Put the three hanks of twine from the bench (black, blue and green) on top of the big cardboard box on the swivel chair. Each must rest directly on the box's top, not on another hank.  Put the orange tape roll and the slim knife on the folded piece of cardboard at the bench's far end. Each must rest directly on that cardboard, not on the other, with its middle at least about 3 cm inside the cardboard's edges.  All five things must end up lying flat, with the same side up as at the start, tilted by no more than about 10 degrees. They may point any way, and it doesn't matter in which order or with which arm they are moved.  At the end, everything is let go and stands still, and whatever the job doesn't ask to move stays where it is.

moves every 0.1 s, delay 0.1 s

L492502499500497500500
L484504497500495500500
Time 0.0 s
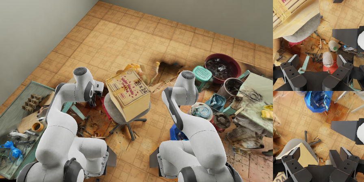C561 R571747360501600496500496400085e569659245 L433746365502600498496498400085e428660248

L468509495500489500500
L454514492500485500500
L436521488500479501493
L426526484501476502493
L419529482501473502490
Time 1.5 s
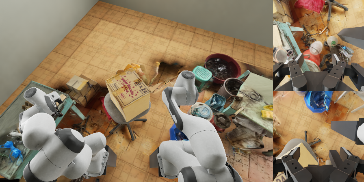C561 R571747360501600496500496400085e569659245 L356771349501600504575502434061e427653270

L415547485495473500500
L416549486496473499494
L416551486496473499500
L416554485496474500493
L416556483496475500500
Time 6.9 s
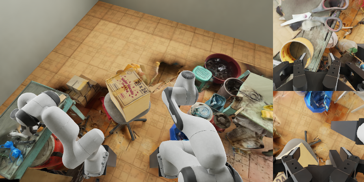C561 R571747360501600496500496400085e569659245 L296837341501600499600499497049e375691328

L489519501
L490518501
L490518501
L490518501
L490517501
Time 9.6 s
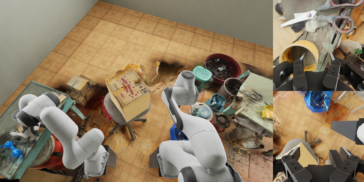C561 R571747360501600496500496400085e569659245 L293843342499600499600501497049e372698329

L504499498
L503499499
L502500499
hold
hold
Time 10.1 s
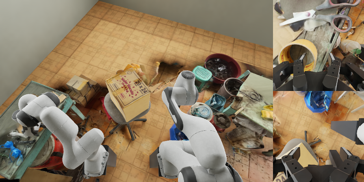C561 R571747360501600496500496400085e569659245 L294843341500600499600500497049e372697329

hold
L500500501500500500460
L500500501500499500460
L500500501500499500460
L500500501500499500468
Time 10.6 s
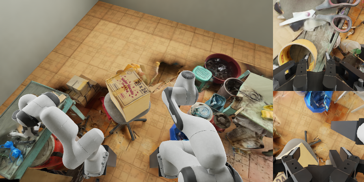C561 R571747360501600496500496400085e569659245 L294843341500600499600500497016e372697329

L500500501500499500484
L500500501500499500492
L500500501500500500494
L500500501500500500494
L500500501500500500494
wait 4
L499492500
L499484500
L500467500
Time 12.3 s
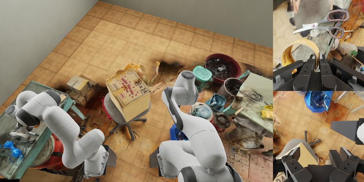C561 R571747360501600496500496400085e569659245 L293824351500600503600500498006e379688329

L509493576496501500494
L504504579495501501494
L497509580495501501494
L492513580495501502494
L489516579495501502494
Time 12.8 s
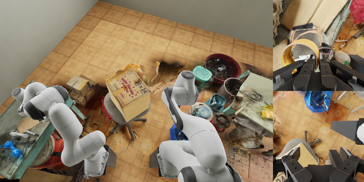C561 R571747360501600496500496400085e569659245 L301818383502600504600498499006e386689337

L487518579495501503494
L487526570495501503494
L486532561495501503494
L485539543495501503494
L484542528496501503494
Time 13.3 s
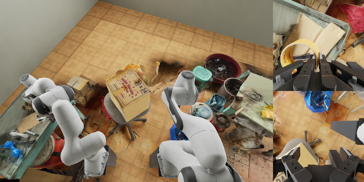C561 R571747360501600496500496400085e569659245 L303822410503600503600497498006e386702345

L483540514496501503494
L484535507496501503494
L485527503497500502494
L486521501497500502494
L487516500498500502494
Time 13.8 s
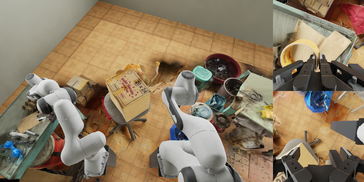C561 R571747360501600496500496400085e569659245 L302832415502600501600498498006e384713348

L488515499498500502494
L490514499498500502494
L490515499498501502494
L490514499498501502494
L489513498498501502494
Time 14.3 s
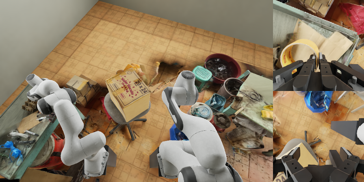C561 R571747360501600496500496400085e569659245 L302833415502600501600498498006e384715348

L489512498498500502494
L489511498498500502494
L489511498498500502494
L490511498498501502494
L491510499498501502494
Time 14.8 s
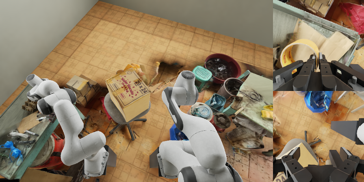C561 R571747360501600496500496400085e569659245 L301834414502600500600498498006e383717348

L493507500
L496502502
L498499502
L500496502
L501496500
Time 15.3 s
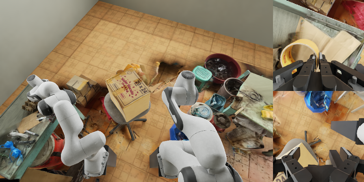C561 R571747360501600496500496400085e569659245 L298837415500600500600500497006e382720348

L502497499
L502499498
L502499498
L502499498
L502499498
L501499498
L501499498
L502499498
L501499498
L501499498
L501498498
L501498499
L501497499
L501497500
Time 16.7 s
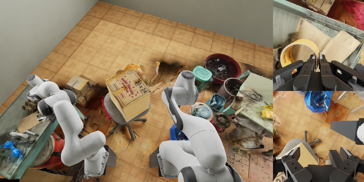C561 R571747360501600496500496400085e569659245 L299837414501600499600499498006e382720348

L501498500
hold
hold
hold
hold
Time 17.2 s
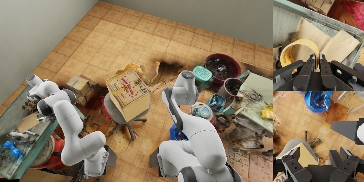C561 R571747360501600496500496400085e569659245 L299836414501600499600499498006e382719348

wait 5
L498506500
L498511500
L499515500
L498517501
L498518502
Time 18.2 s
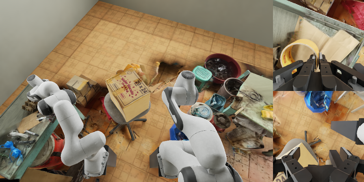C561 R571747360501600496500496400085e569659245 L300837414501600499600499498006e382719348

L497518503
L496516503
L496514504
L495513505
L495513505
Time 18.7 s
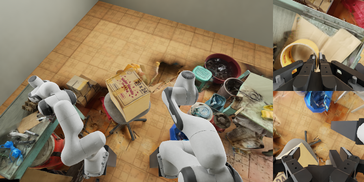C561 R571747360501600496500496400085e569659245 L300840413501600498600499498006e382721348

L495512505501500501528
L494511506501500501528
L495510506501500501528
L495509506501500500516
L495509506
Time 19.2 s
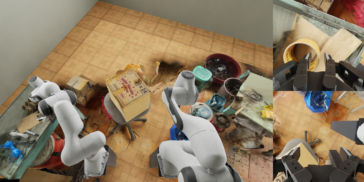C561 R571747360501600496500496400085e569659245 L300841413500600498600499498034e382722349

L495509506
L495508506
L495505506
L496501505
L497498504
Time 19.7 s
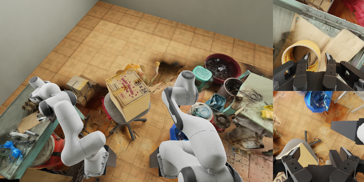C561 R571747360501600496500496400085e569659245 L299844414500600499600500497034e381724348

L499496502
L501496501
L502489500
L503482499
L503465497
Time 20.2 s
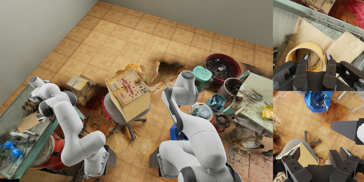C561 R571747360501600496500496400085e569659245 L298842415500600500600500497034e381724348

L503449495
L501436478499493500500
L500430459498486500500
L500444431497476499500
L502461411498470498500
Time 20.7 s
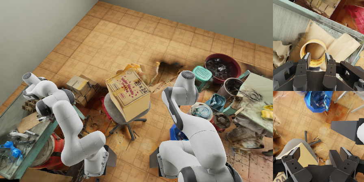C561 R571747360501600496500496400085e569659245 L293824412498600501600502509034e381713346

L504477399499465497505
L505487397500463498505
L505490398501461499506
L504490402502461499500
L504487405503461500500
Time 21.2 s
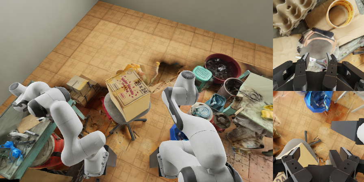C561 R571747360501600496500496400085e569659245 L287819376500600497585502552040e382697339

L503486407503461500500
L503487409503462500500
L503489412503462500500
L504495423503467500500
L505501433503471501500
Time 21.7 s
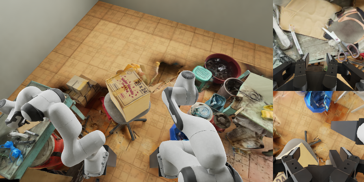C561 R571747360501600496500496400085e569659245 L282817342501600497552502585040e380690332

L507507451503477501500
L509510465503482501500
L510511478502488501500
L509512486502492501500
L508512491502494501500
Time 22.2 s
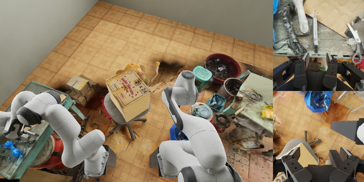C561 R571747360501600496500496400085e569659245 L282820328502600498534501594040e377690329

L507512493501496502500
L506512494501497502500
L506511494501497502500
L506508494501497501500
L506506494
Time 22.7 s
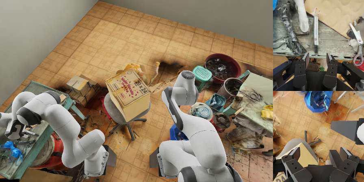C561 R571747360501600496500496400085e569659245 L282823328502600499532501595040e376691329

L505504494
L505503495
L505503495
L505503495
L505503495
L505502496
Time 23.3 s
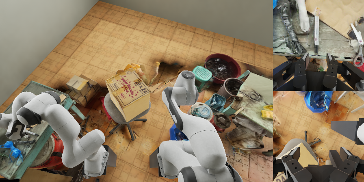C561 R571747360501600496500496400085e569659245 L282824327501600499529500596040e376691329

L504501498
L502499500
L501498502
L501497502
L501497502
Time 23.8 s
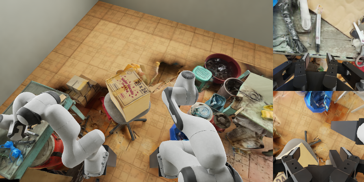C561 R571747360501600496500496400085e569659245 L283825326501600499529500596040e376691329

L501497502
L501497501
L501497500
L501497500
L501497499
L501497499
L501498499
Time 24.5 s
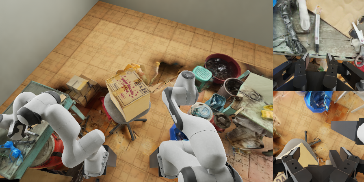C561 R571747360501600496500496400085e569659245 L283825327501600500530500595040e376691329

L501499499
hold
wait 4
L496506501
L492513501500502500500
L486526502
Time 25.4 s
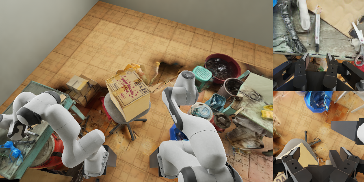C561 R571747360501600496500496400085e569659245 L283824327501600500530500595040e376692329

L481540503500503500500
L479550502
L478557501
L481554501
L483547501
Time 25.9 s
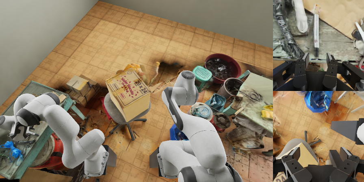C561 R571747360501600496500496400085e569659245 L282835327502600500532499595040e372697329

L485538502
L486530503
L487524503
L488521503
L489519502
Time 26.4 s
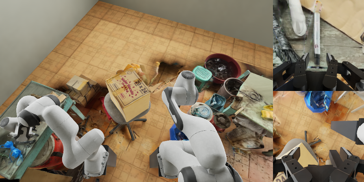C561 R571747360501600496500496400085e569659245 L281843327502600499533500595040e369704330

L489519502
L490519502
L490519502
L490518502
L490518502
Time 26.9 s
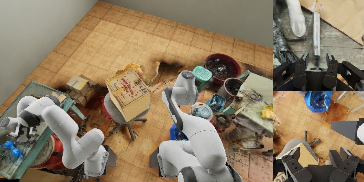C561 R571747360501600496500496400085e569659245 L280844327502600499533500595040e368705330

L490517502
L490516502
L490516501
L490515501
L490514501
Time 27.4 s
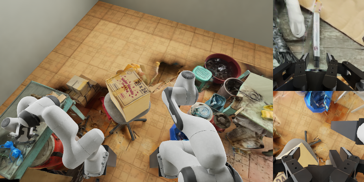C561 R571747360501600496500496400085e569659245 L280846327502600500532500595040e368707330

L492510501
L494505502
L497500503
L498499503
L498499503
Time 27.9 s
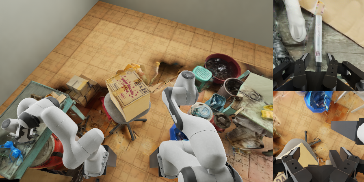C561 R571747360501600496500496400085e569659245 L278848327501600500532500595040e366710329

L499499503
L499499503500501501460
L499499503500501501460
L499499503500501501461
L501501504500501500477
L503502503500500500483
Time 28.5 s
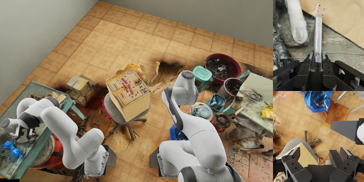C561 R571747360501600496500496400085e569659245 L277848327500600500533500594017e366709329

L504502501499500499483
L504502500499500499483
L504502500
L503502500
L503502500
L503502500
L503493500
L503484500
L504466501
L504448501
L511434515500491499490
L520426529500481498490
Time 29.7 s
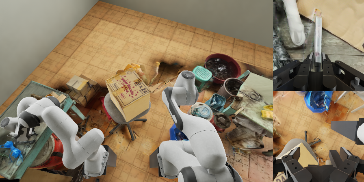C561 R571747360501600496500496400085e569659245 L275842330499600500533500594017e369707331

L533439546500471498490
L543457557499465497490
L547474561498462497490
L546484560498461497490
L542487558498460498490
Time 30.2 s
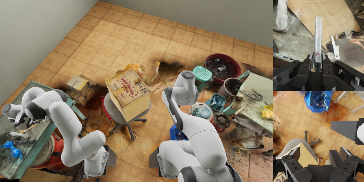C561 R571747360501600496500496400085e569659245 L286830355499600501492499600017e381699339

L537486557499459498490
L532487556499458499490
L529489557499458499490
L527490562499460499490
L526491566499461499490
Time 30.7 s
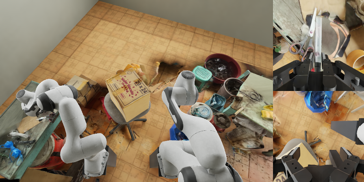C561 R571747360501600496500496400085e569659245 L301828381501600502444499583017e394701349

L526492570498468499490
L525492572498475500490
L521500565498484500490
L517506557498491501490
L508515538497495501490
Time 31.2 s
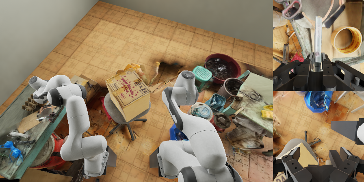C561 R571747360501600496500496400085e569659245 L314829410501600503423499563017e402708356

L501522523497497500490
L496521510498497500490
L493517503499497500490
L491509501500497499490
L490502501500496500490
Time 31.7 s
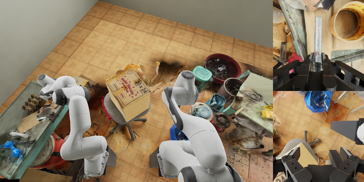C561 R571747360501600496500496400085e569659245 L317840416501600500423501564017e402717359

L490497502501496500490
L491495502501497500490
L492494502501497500490
L492495501501497500490
L492494501500497500490
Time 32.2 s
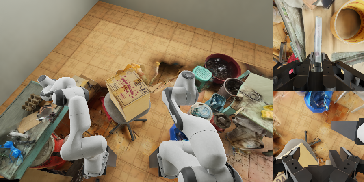C561 R571747360501600496500496400085e569659245 L317842417501600500423501563017e401720359

L492493500500497501490
L492491500500497501490
L492490500500497501490
L492490500501497501490
L492490500501497501490
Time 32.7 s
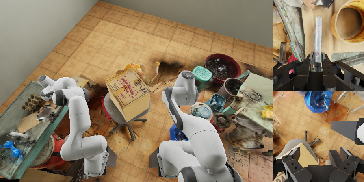C561 R571747360501600496500496400085e569659245 L317842417501600500422501563017e401721359

L492490500
L495491499
L497493499
L501495498
L503496499
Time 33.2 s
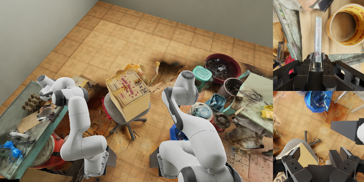C561 R571747360501600496500496400085e569659245 L314841417499600501421499561017e400720359

L503497499
L504497498
L504498498
L504499497
L503500497
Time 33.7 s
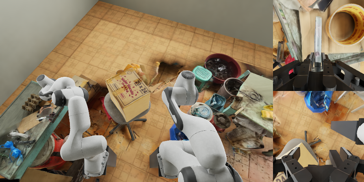C561 R571747360501600496500496400085e569659245 L314840418500600501421499561017e400720358

L503500497
L502500497
L502500498
hold
hold
